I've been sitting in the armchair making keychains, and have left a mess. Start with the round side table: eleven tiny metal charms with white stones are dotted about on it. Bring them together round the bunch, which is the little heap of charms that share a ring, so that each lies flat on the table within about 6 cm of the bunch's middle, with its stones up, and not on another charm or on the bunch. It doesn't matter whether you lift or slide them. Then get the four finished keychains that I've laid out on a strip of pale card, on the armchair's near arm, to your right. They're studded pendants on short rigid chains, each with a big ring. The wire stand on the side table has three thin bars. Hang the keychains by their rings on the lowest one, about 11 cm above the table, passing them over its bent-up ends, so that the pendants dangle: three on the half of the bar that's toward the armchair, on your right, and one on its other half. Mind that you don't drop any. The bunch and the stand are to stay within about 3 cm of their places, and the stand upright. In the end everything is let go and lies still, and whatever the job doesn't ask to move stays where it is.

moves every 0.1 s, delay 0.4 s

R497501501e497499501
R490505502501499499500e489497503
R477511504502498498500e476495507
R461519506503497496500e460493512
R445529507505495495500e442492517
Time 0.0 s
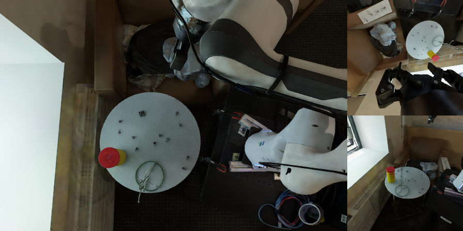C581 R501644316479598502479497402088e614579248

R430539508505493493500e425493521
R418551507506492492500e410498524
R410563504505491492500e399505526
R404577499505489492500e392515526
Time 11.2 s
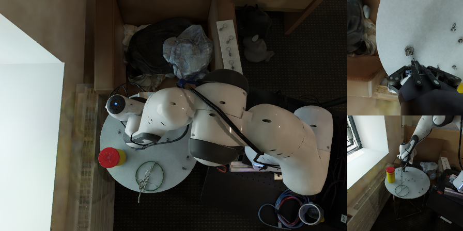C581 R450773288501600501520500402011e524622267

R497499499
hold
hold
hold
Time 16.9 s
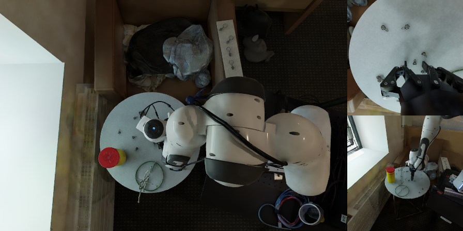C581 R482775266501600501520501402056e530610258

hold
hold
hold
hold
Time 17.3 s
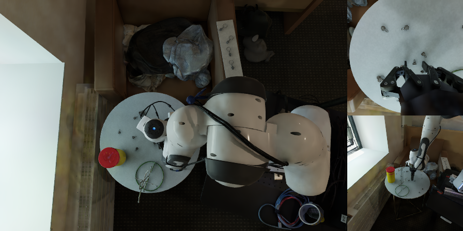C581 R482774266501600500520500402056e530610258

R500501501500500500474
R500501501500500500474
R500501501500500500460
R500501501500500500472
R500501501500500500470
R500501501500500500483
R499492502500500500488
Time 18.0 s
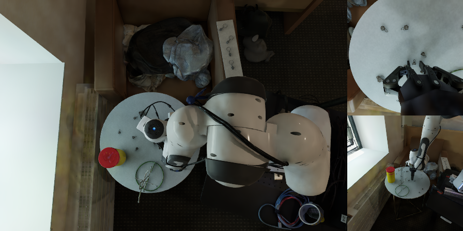C581 R482774266501600500520500402030e530610258

R499484503500500500488
R494480513500499500488
R490478522
R486483532
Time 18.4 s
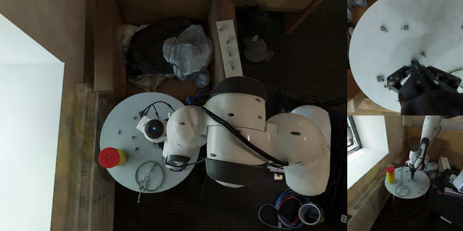C581 R482774266501600500520500402012e531609258

R482489538
R478496540
R475501540
R480504527
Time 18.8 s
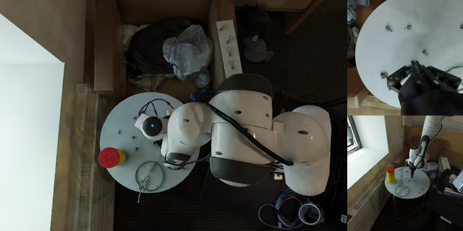C581 R481769270500600500520500402012e533607260

R480507524
R481511521
R481513521
R483513517
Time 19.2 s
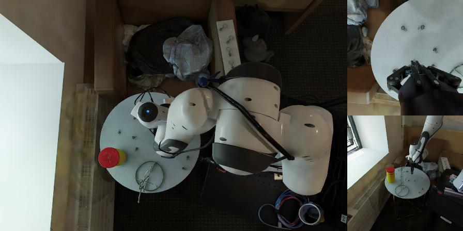C581 R476766282500600500519500402012e535606265

R485517514
R487520511
R488521509
R489522509
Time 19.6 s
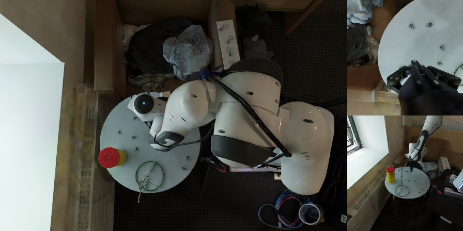C581 R473765288500600500519500402012e535607268

R490519507
R490519506
R491519504
R491517504
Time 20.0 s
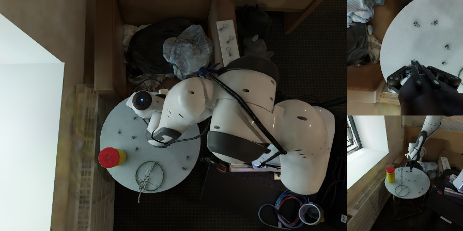C581 R472768290500600500519500402012e534609269

R491517504
R491516504
R491515504
R491514504
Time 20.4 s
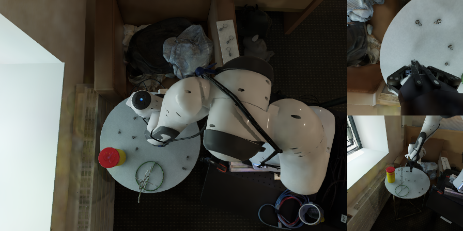C581 R472770290501600500519500402012e532611270

R492513504
R492512504
R492511504
R492510504
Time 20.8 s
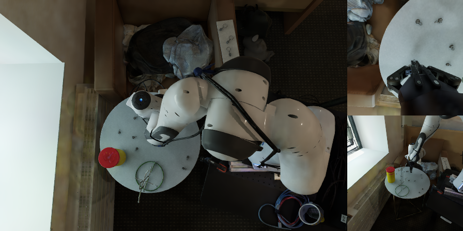C581 R472771290501600500519499402012e532612270

R494508503
R497505502
R499502501
hold
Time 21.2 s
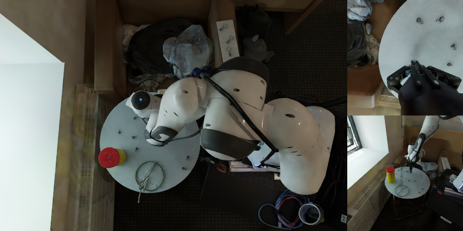C581 R470773290501600500520500402012e531613271

R501498499
R501498499
R501498499
R501498499
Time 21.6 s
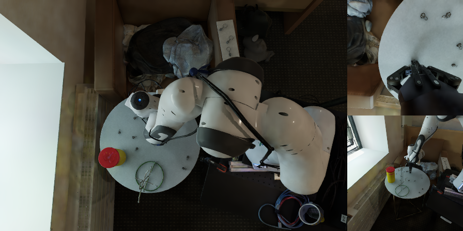C581 R469775291500600500521500402012e530616271

R501498499
R501498499
R501498500
R501498500
R501498500
R501498500
R501498500
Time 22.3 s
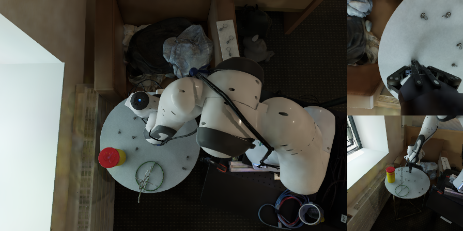C581 R469775291500600500521500402012e530616271

R501498500
R501498500
R501498500
R501498500
R501498500500500500514
R502497500500500500513
R501488498500499500513
R500479496500497500500
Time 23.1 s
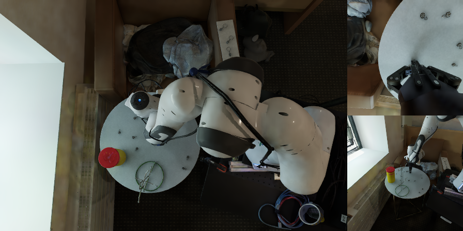C581 R469775291500600500520500402012e530615271

R492477486499490499500
R484479475499485499500
R477486466499480499527
R472494462499477499527
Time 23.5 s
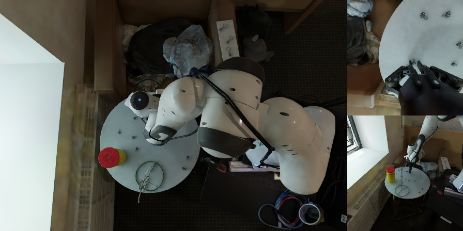C581 R468773291500600501521501402025e530614271

R469500462500476498530
R466504463500476498517
R465507466500477499500
R467510470500479499500
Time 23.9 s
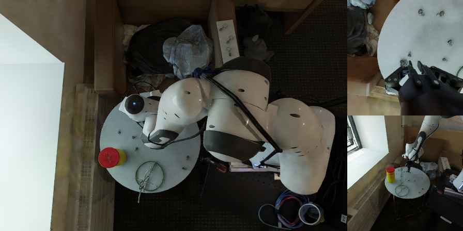C581 R463766283499600500535500406039e532611269

R471514475500482499500
R479515485500487499500
R483520489500488499500
R486522492500489498500
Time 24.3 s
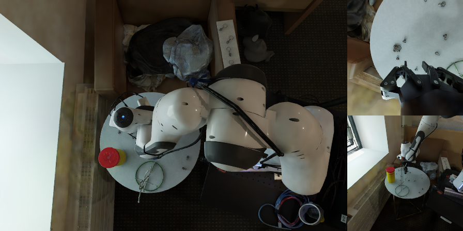C581 R455764272499600500554501416056e530611265

R487524492500489498500
R487523491499490498500
R488523492499492499500
R490523494499494499500
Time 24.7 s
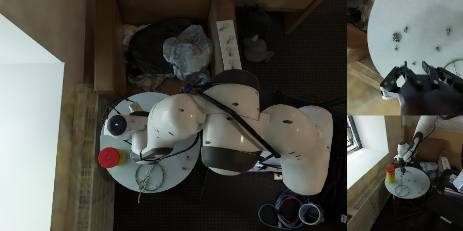C581 R451765268499600501562501422056e528614263

R492522497500495499500
R492521498500496499500
R492520498500496499500
R492518498500497500500
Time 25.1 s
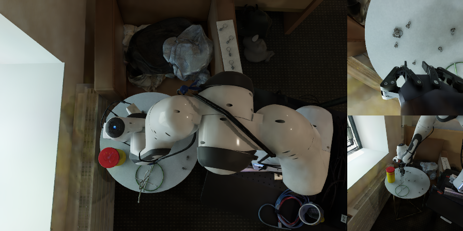C581 R450768266500600500566500425056e527617264

R492516498500497500500
R493514498500497500500
R492513498500497500500
R492513498500497500500
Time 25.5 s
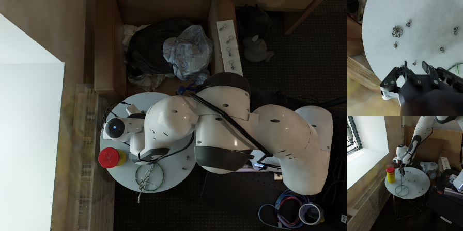C581 R450770266501600500567500426056e526618264

R493513498500497500500
R494512498500497500500
R495510499
R497506501
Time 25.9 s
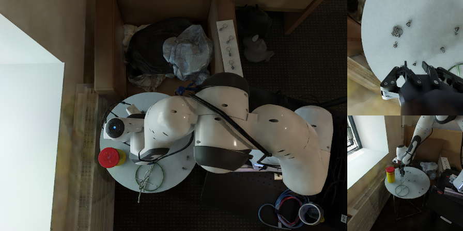C581 R449771266501600500567500426056e525619264

R498501501
R500498501
R501496500
R502496499
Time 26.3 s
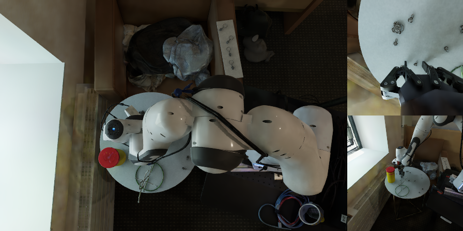C581 R448775266501600501569500428056e524622263

R502496499
R502496499
R502496499
R502497499
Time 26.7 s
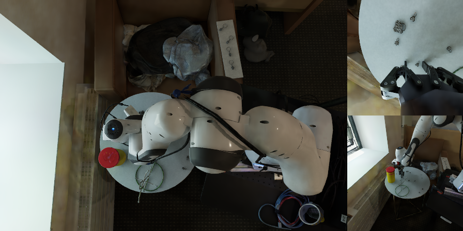C581 R447775266500600501569500428056e523623263

R502497499
R503497499
R503497499
R503498499
R504499499
R504499499
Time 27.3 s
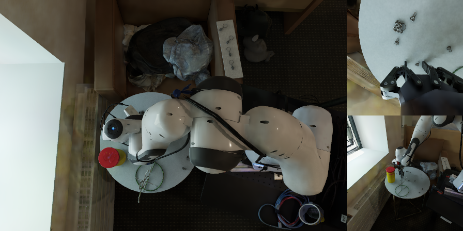C581 R447775266500600500569500428056e523623263

R503500499
hold
hold
hold
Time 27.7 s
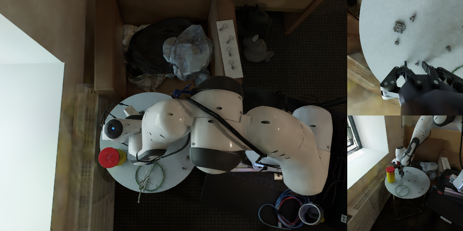C581 R448774266500600500569500428056e524622263

hold
R499500500500500500474
R499501500500500500474
R499501500500500500460
R499500500500500500472
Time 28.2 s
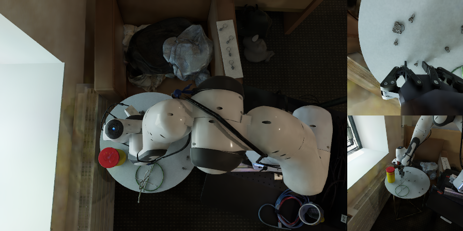C581 R448774266501600500569500428056e524622263

R499501500500500500470
R499501500500500500483
R499491502500502500488
R499481504500503500488
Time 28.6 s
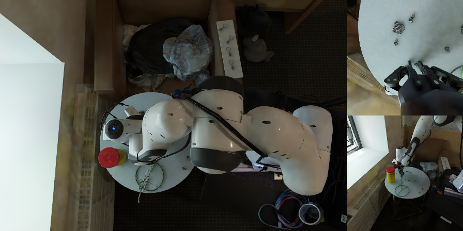C581 R448774266501600500569500428017e524622263

R500479519500509500488
R503481533500514499490
R506485541500517499490
R507492547500520499490
